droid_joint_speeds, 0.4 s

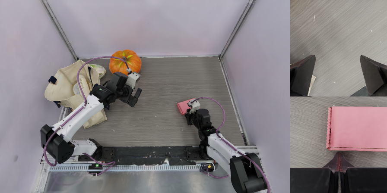R joints 13 48 2 14 -6 -3, 234 -235 25, 80 29 -53, 34 -94 0, 0. L joints -36 74 68 -42 0 1, 270 107 206, 53 -40 -75, -60 -80 0, 87. Camera -168 12 962, 50 1 -87, -1 -100 -2

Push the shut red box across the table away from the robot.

[0.00, 0.00, 0.00, 0.00, 0.00, 0.00, 1.00, 0.00, 0.01, 0.01, -0.01, 0.00, 0.00, 0.00]
